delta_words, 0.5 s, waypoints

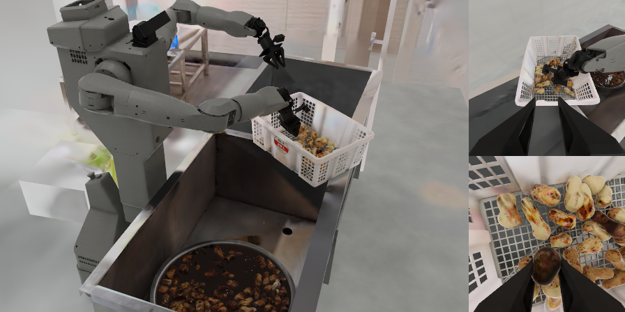R 272 1098 1791, 35 93 12, 42 -4 -91, 32. L 208 836 1947, 48 61 -63, -80 1 -60, 39. Camera 1149, 0 56 83, 100 0 0

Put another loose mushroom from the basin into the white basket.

R right 1 down 18 away 4 tipaway 0 close 3 L right 0 tipaway 0 open 1
